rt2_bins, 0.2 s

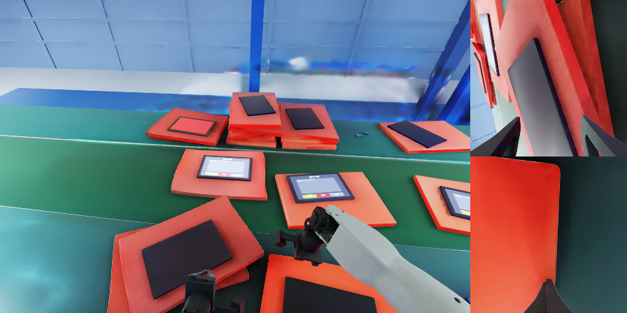R 542 -142 22, 1 20 -98, 99 -13 -1, 0. L 435 138 103, 80 -9 -59, -59 6 -80, 53. Base. Camera 154 57 750, 79 1 -62, 0 -100 -1

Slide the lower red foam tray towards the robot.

0 115 132 128 126 127 135 255 128 128 128 128 128 128 107 128 128 128
